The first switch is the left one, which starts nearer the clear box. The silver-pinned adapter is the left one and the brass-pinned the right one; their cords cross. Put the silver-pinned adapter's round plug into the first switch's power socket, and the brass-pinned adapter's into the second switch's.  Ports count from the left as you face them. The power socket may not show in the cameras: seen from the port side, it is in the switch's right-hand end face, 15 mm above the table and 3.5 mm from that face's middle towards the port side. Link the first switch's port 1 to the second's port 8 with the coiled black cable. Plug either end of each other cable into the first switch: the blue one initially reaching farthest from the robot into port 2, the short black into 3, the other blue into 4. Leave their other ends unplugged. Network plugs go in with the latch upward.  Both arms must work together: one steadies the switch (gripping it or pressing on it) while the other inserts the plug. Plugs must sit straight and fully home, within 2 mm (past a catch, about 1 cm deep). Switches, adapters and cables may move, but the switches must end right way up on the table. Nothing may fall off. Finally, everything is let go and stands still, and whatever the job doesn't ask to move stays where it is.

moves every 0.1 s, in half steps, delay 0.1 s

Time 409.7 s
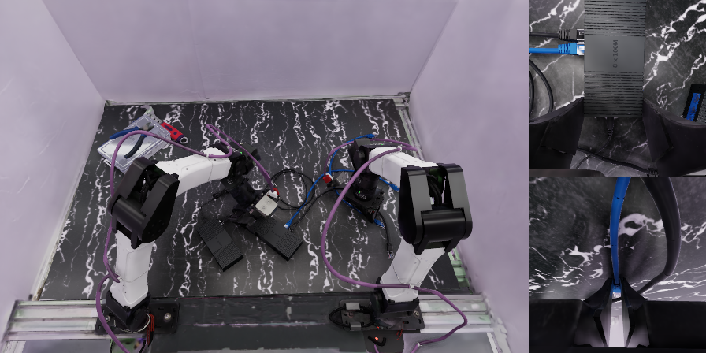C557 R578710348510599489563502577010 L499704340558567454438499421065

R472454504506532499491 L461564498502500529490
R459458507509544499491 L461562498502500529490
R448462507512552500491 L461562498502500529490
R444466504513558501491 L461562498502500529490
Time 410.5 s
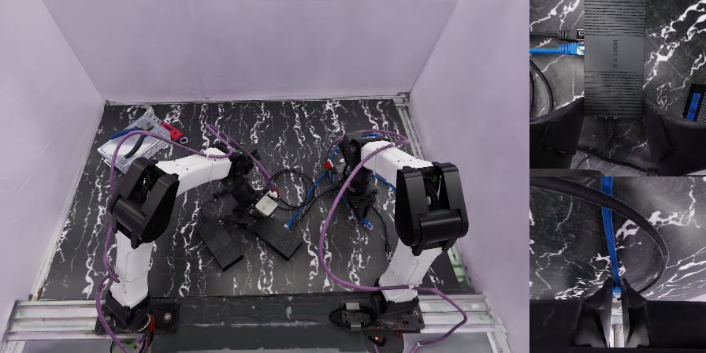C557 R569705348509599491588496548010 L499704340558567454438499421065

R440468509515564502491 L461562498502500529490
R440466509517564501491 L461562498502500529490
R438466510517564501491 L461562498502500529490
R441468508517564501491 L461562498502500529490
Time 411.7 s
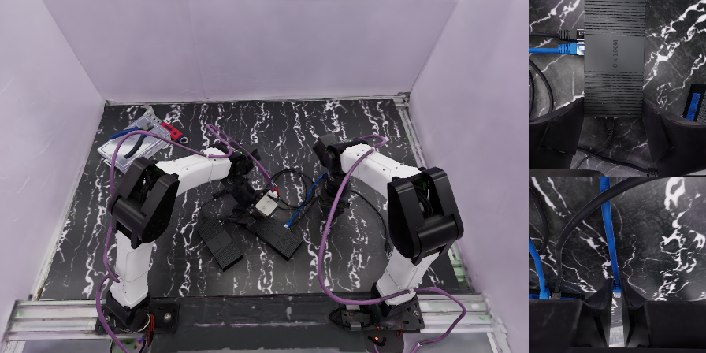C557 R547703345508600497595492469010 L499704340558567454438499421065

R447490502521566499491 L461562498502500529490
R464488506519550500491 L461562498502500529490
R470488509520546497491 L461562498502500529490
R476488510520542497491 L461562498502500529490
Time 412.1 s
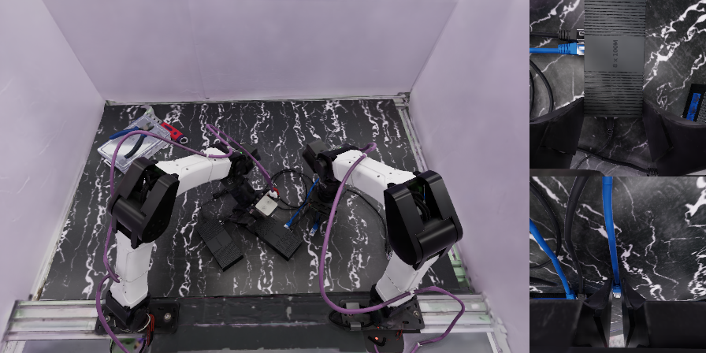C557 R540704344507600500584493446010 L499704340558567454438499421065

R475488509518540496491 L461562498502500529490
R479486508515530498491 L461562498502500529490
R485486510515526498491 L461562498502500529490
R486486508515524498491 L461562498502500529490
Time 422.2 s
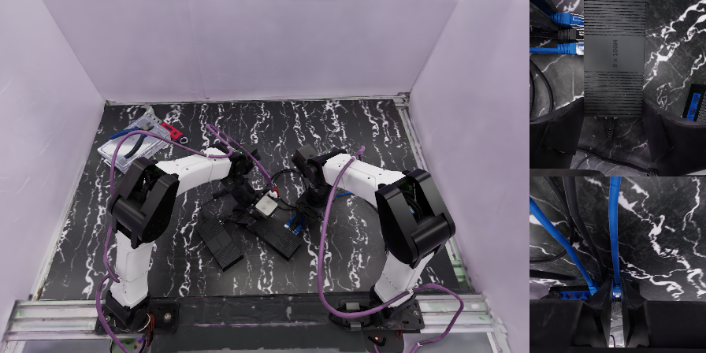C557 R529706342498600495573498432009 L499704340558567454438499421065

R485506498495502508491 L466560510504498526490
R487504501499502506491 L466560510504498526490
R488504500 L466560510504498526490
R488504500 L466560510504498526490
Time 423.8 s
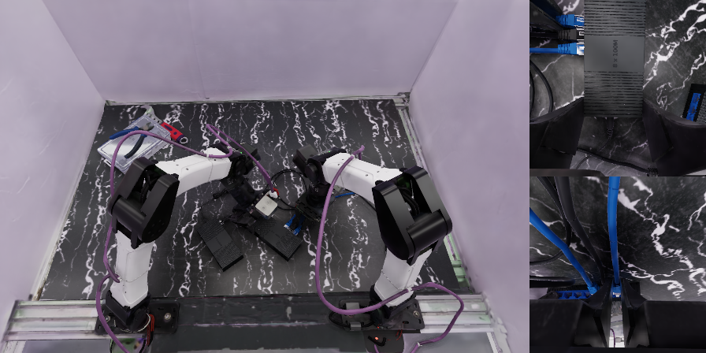C557 R528707340495599491573498432009 L499704340558567453438499421065

R467480410461498517491 L493550556520490513490
R468478411461496517491 L493552556520490513490
R466476412464496518491 L493552556520490513490
R465478418465496520491 L493552556520490513490
R461478423468496520491 L494552558520490513490
R465480418465496520491 L493552556520490513490
R469482416463496516491 L494552558520490513490
R474482410462496514491 L494550558520490513490
R478480405459496514491 L494552558520490513490
R474480410462496514491 L494550558520488513490
R469478416464496518491 L494552558520488513490
R480486442476498510491 L483552537512492519490
R490490461485500507491 L476554518505494523490
R490492466487500506491 L474554514503494524490
R496494482492500503491 L477546512504496521490
R501496494498502501491 L479540508503496520490
R505498504503502498491 L481536507502496518490
R507498512505502497491 L483532506501496516490
R511498517508502497491 L483532503501498516490
R508498514508502497491 L486526504501498513490
R507498512505502497491 L489520505500496512490
R506498510 L493516504501496509490
R507498507 L496510505501496506490
R507498507503502498491 L499506506
R507498507 L499506506
R507498507 L499506506
R507498507 L499506506
R507498507 L499506506
R507498507 L499506506
R507498507 L499506506
R506498506 L499506506
R506498506 L499506506
R506498506 L499506506
R506498506 L499506506
R503498505 L499506506
R503498505 L499506506
R503498505 L499506506
R503498505 L499506506
R502498503 L499506506
R502498503 L499506506
R502498503 L499506506
R503498505 L499506506
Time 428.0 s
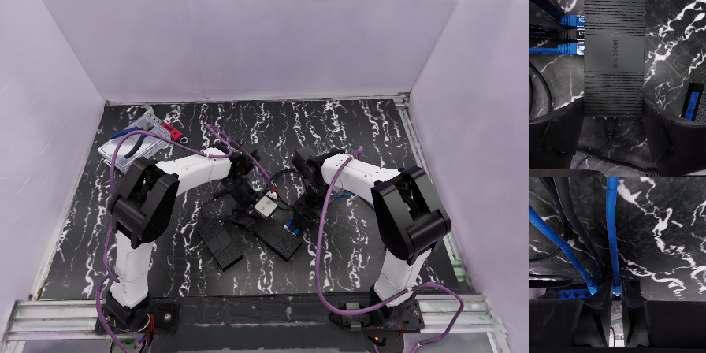C557 R527707340494599490573497432009 L499704340557567453438499422065

R502498503 L499506506
L499506506
L499506506
L499506506
R501500502500500500514 L499506506
R501500502500500500505 L499506506
R502500503 L499506506
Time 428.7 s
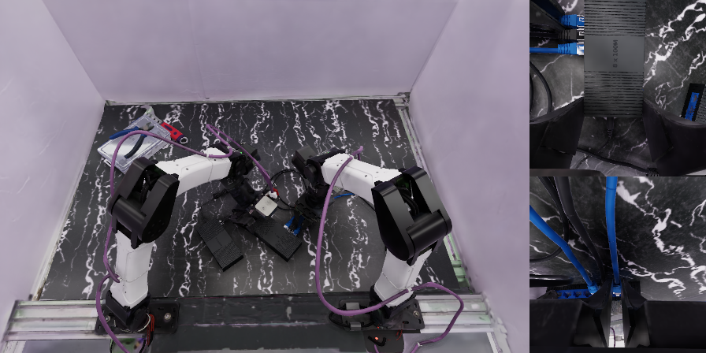C557 R527707340495599490573497432014 L499704340557567453438498422065

R501502506 L499506506
R506496510 L499506506
R510488515 L499506506
R514470519 L499506506
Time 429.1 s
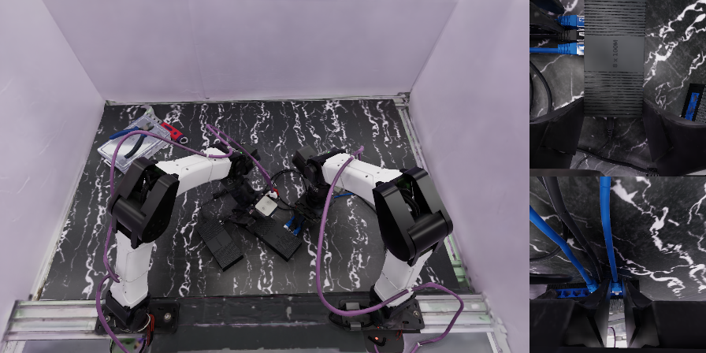C557 R528706340495599491572497431014 L499704340558567453438498422065

R518456522500500500500 L499506506
R522456524499508498500 L499506506
R530462526500516496500 L498506504
R539480532499528494500 L499506506
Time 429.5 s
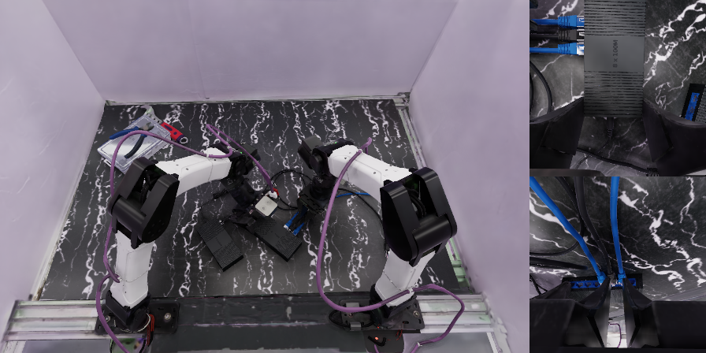C557 R530700345493600493569500428014 L499704340558567453438498421065

R545496538499538491500 L498506504
R546506547501546490500 L498506504
R543512553503550489500 L498506504
R536518558503550489500 L498506504
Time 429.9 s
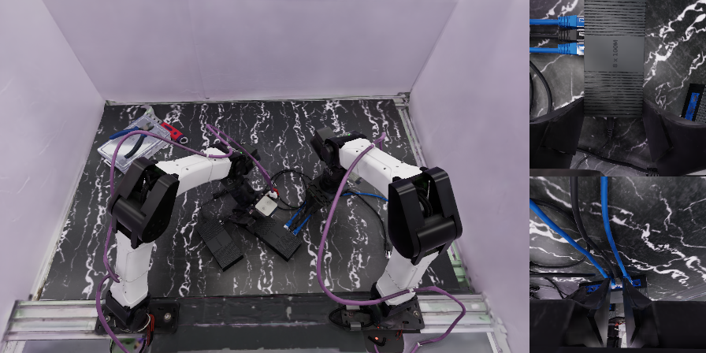C557 R535698350494600494555499416014 L499704340558567453438498421065

R531524556503546489500 L498506504
R525530551501538490500 L498506504
R519534545499530491500 L498506504
R515532543500526493500 L499506506
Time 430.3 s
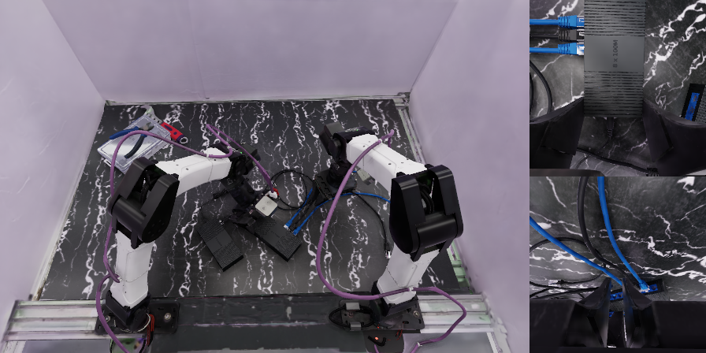C557 R539698356496600497535498406014 L499704340558567453438498421065

R513530539502522492500 L498506504
R512528538502520492500 L498506504
R512528535502516492500 L498506504
R512528535500516493500 L499506506
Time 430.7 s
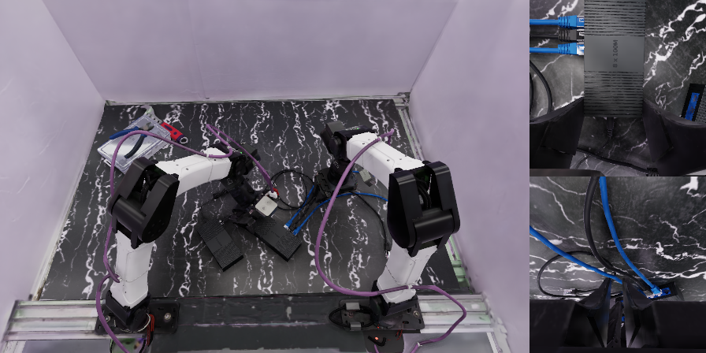C557 R540700359497600497525498403014 L499704340558567453438498421065

R514528534500516493500 L498506504
R513528528501512494500 L498506504
R509526522501508494500 L498506504
R509524518501504494500 L498506504
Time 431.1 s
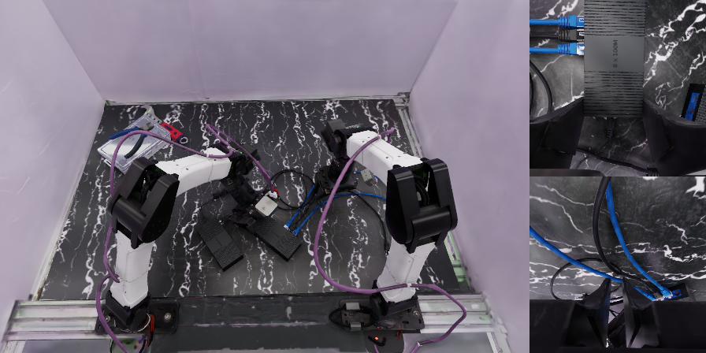C557 R541701362497600498518499402014 L499704340558567453438498421065

R507524515499502494500 L498506504
R507524512 L498506504
R507524512 L498506504
R506520510 L498506504
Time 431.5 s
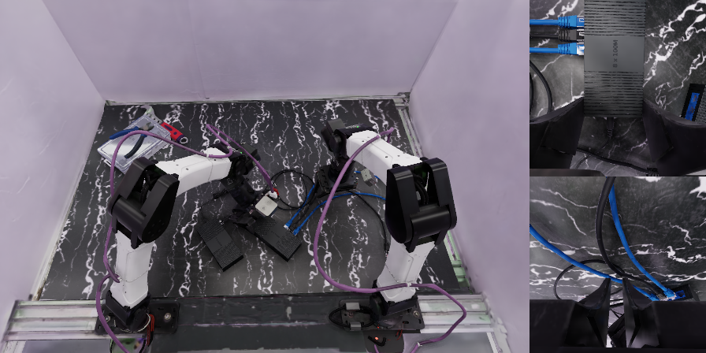C557 R541702363498600498517498401014 L499704340558567453438498421065

R505510508 L498506504
R503502508 L498506504
R501498506 L498506504
L498506504
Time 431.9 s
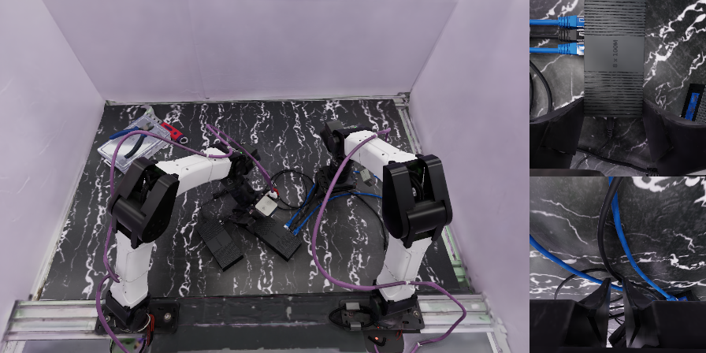C557 R542704364500600497516497401014 L499704340558567453438498421065

L498506504
L498506504
L498506504
L498502504502498503522
L499498503501500502522
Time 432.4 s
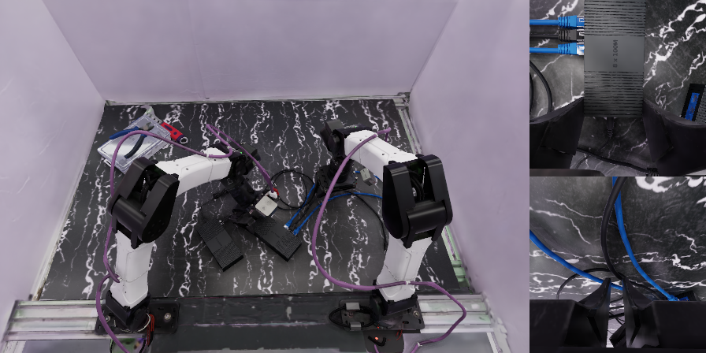C557 R542703364500600498516498401014 L499704340557567453438498421066

R494500499 L493484507500500500520
R490500499 L489462505
R472500501 L477438517495500496500
R457500503 L468414527496500493500
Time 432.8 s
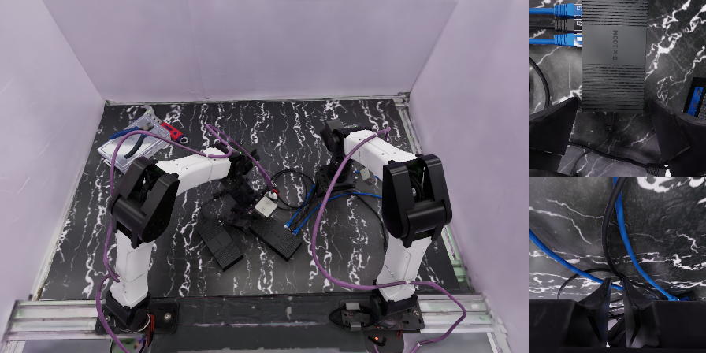C557 R542704365500600498516498401014 L497705341555570455439498421086

R454500503 L471412530499502491500
R438500499 L465406512497502492500
R431500496 L461404491494504494500
R446500493 L473414484494506494500
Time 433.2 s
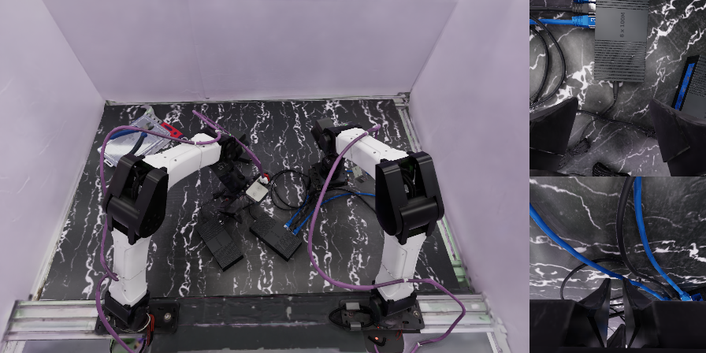C557 R536704367500600500517500401014 L492698347557570456440498420086

R445500487496504500500 L479408463499504494500
R451500481494508499500 L487408445502504492500
R459500483494508499500 L491414444502504492500
R451500481494506499500 L497420443502502492500
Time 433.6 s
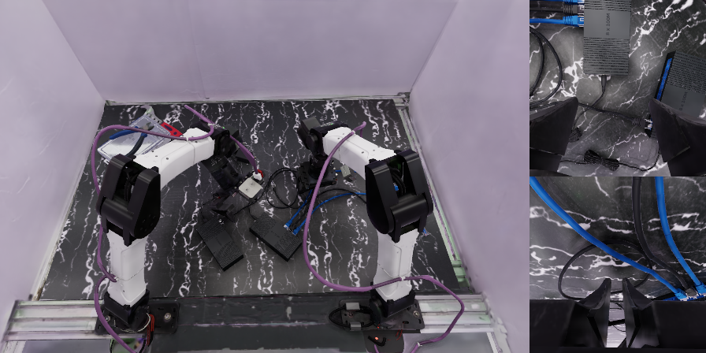C557 R528704368499600501516501401014 L487691345555570454439496421086

R454500479494506499500 L503438448499502491500
R459500481494506499500 L504454450496502493500
R462500481494506499500 L508460460496502493500
R469500481493506497500 L511458472497500492500
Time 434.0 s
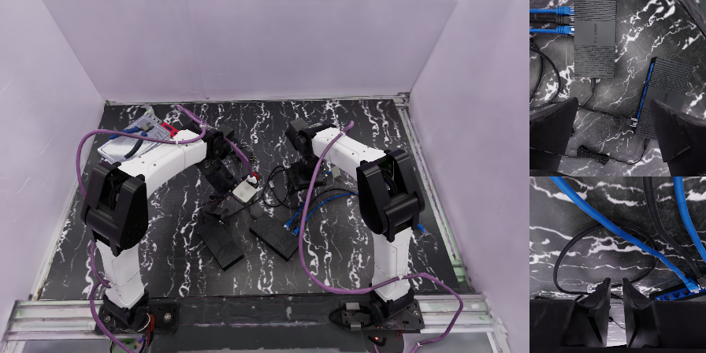C557 R521704368499600501514501401014 L486687340556570455439497421086

R472500482493506497500 L508458476497500492500
R476502480493504497500 L510458478497500492500
R477502479493504497500 L510458478499500491500
R480502479493502497500 L510458478499500491500
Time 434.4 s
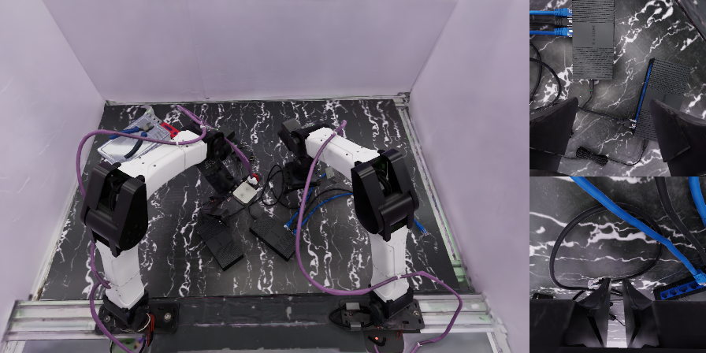C557 R517704368499600501512501401014 L486687340555570455439497421086

R478500481493502497500 L508462479497500492500
R481500481494502499500 L508472483496500493500
R487502480493502497500 L507488489495498496500
R493502481493502497500 L507498496495498496500
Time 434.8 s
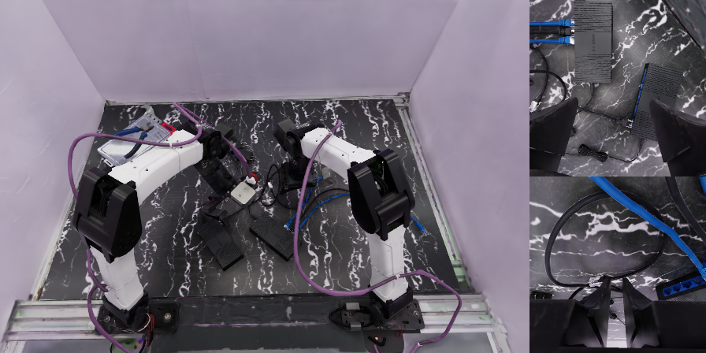C557 R515704368499600501511501401014 L486682337557569455438500421086

R496502482493500497500 L504500500
R496502482 L504502502
R496502482 L501502502
R497502483 L501504502
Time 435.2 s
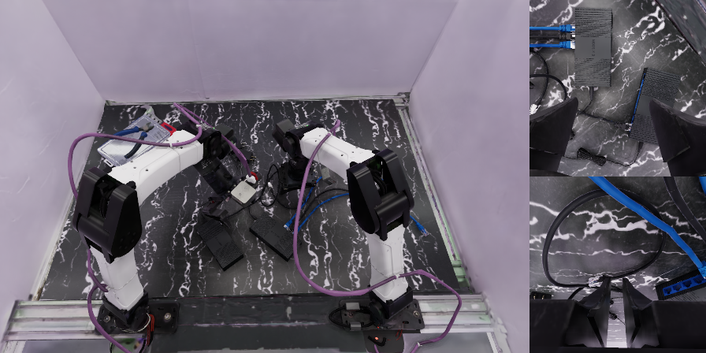C557 R514704367500600500511500401014 L487682337558567454439499421086

R497500488 L501504502
R500500493 L501504502
L499504503
L500504504
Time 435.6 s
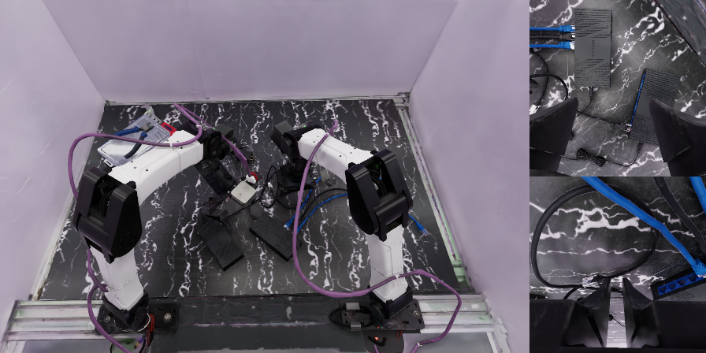C557 R514704365501600498511498401014 L487682336558567454439499421086

L500504504
L502502503
hold
hold
hold
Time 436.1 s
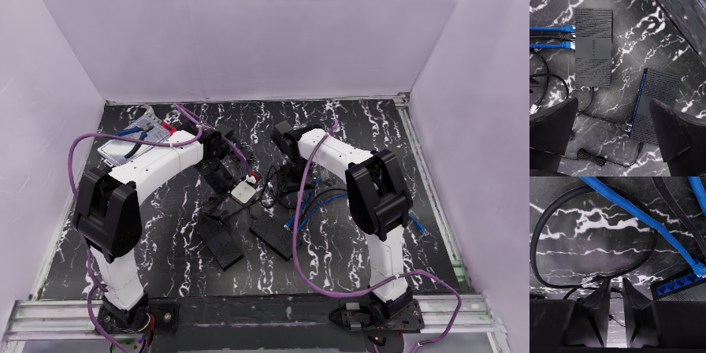C557 R514704365501600498511498401014 L487682337558567454439499421086

R498500501501500502540
R496502500501500502540
R494504501501500502531
R491506501
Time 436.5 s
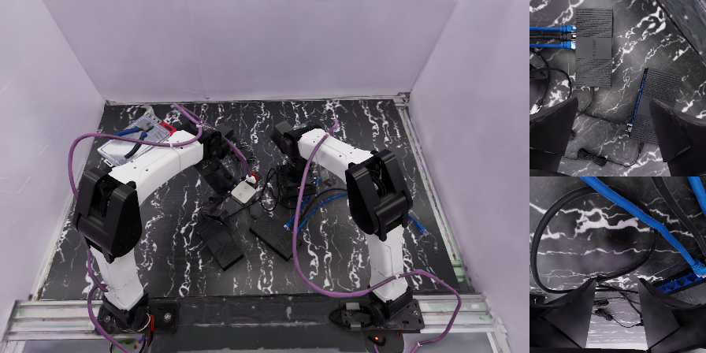C557 R514704365501600498511498401053 L487682337558567454439500421086

R488516500
R488522500
R489524502
R492526503
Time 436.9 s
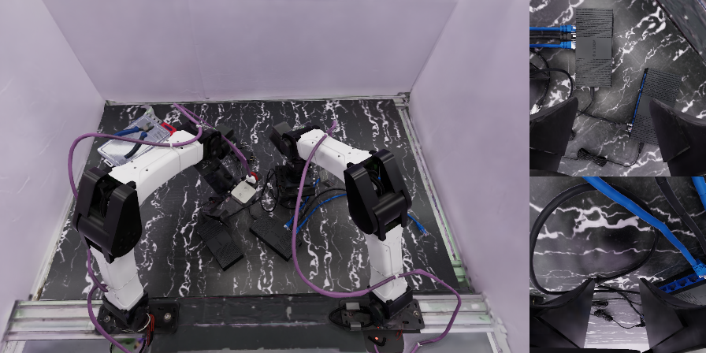C557 R513705365501600498511498401055 L487682337558567454439500421086

R496528500
R496532500
R496528498
R496522500
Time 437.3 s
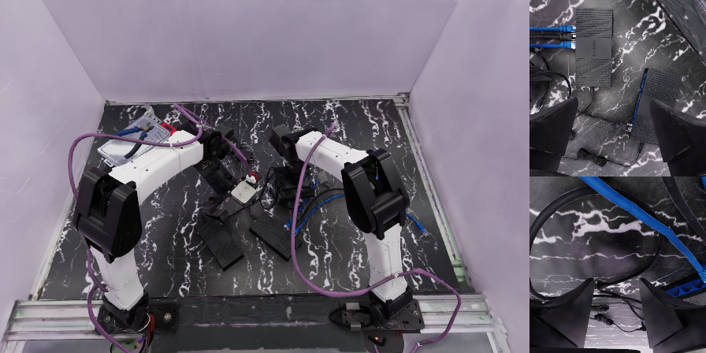C557 R513707365501600498511498401055 L487682337558567454439500421086

R496518500
R496514500
R496514498
R498512497
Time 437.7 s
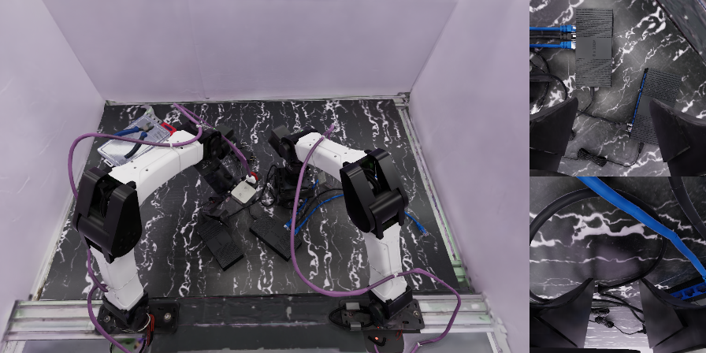C557 R513708366501600498511498401055 L487682337558567454439500421086

R498512497
R498512497
R498512497
R498510497
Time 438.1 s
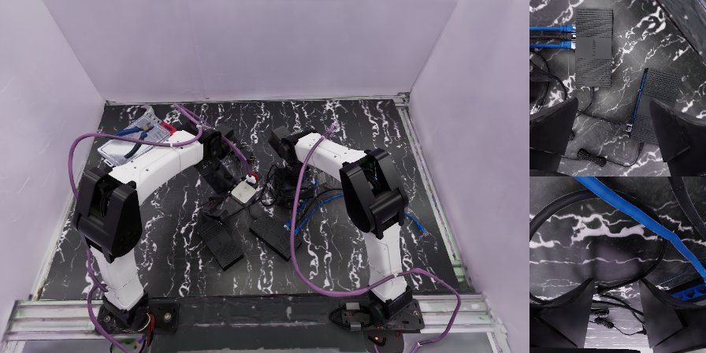C557 R513709365501600498511498401055 L487682337558567454439499421086

R499506498
hold
hold
R500502500500500500460 L500500500498500501462
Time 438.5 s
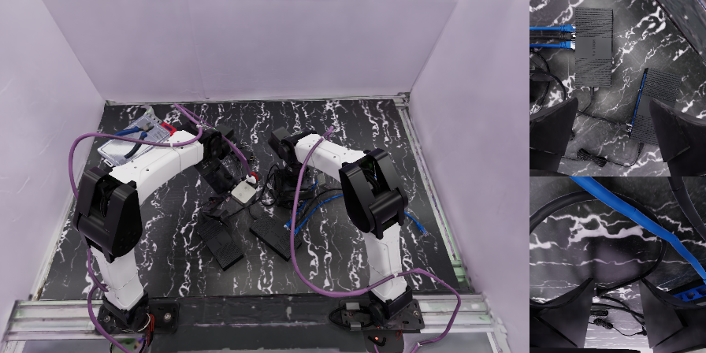C557 R513709365500600498511498401055 L487682337558567454439499421086

R500502500500500500460 L501500502498498501462
R502500499499500498460 L507500500493492500473
R502498496499500498482 L513498501486484497500
R502498496499500498487 L523498502478472495500
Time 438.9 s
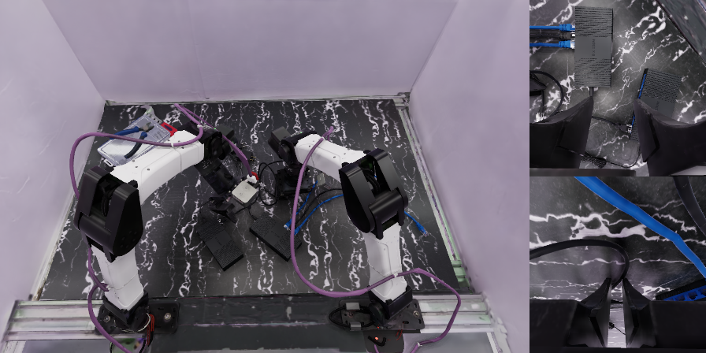C557 R512709365500600499511499401009 L487682337558567454440498420049

R502498499499500498495 L533498503470464490500
L538500500464458487500
L538504497458456486500
L538502497458454486500
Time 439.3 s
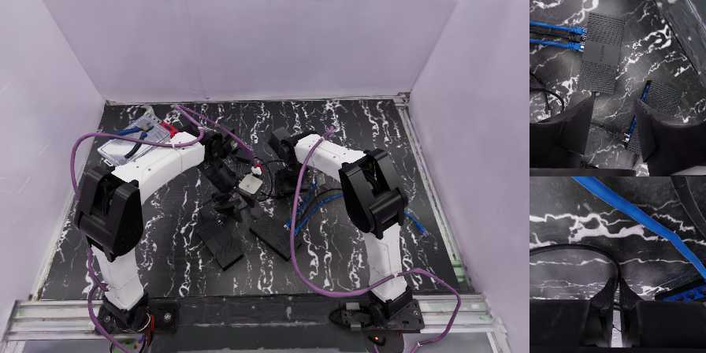C557 R512709365500600498511498401005 L491683338565562457452490413049

R504496500 L540496503460454485500
R512488500 L541490505462452484500
R519480500 L541480510464452480500
R541472498 L541472510466452479500
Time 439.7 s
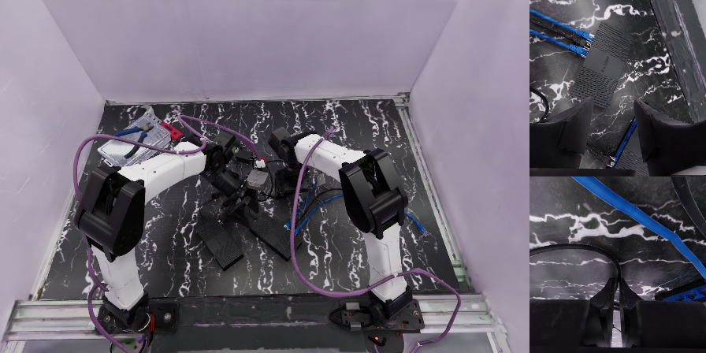C557 R512709365500600498511498401005 L495687337575553460472471409049

R562464497 L543464513469452477500
R586460491 L546460516472454478500
R605458491 L547460515472454478500
R606456493504496502496 L548460517472456478500
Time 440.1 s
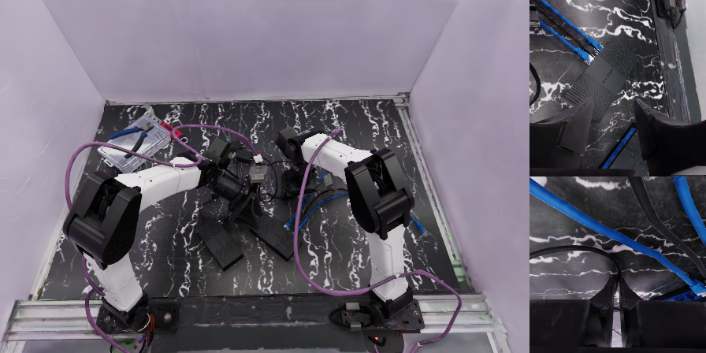C557 R519709364501600496510496401005 L499689337585545471493455411049

R602458490505492504496 L548460517473454476500
R598462486506486506496 L548458517473456476500
R595464483507482507496 L545458519476454477500
R589466484506476510496 L543456527478452481500
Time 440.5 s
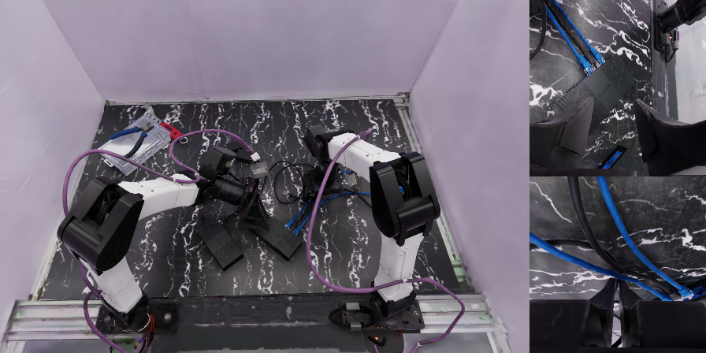C557 R535706361501600494510494401005 L504689337591536482509438422049

R584466487507474512496 L541458528481450481500
R563468491505466516496 L541458531481448481500
R545472489504458518496 L540460529481446481500
R522472491502448522496 L538462531479446482500
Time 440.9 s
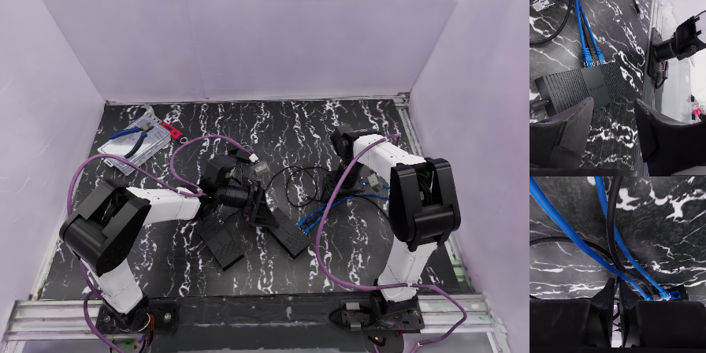C557 R547704359496600493518494402005 L510689337595532495522426436049

R510472486500442526496 L535464533479446482500
R504470488498440527496 L533466534478444483500
R503472489496440528496 L532472532477444482500
R499474491495440529496 L529476531475444483500
